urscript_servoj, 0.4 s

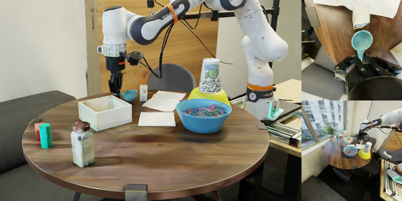R joints -20 31 0 -86 -1 118 30, 663 -235 14, 0 0 -100, 76 65 0, 23. Camera 1388 808 431, -62 -71 -32, -75 66 0
servoj([-0.3429, 0.5433, 0.0035, -1.5001, -0.0173, 2.0607, 0.5178])
rq_move(189)

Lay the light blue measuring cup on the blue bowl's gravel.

servoj([-0.3430, 0.5266, 0.0035, -1.5185, -0.0171, 2.0614, 0.5192])
rq_move(255)
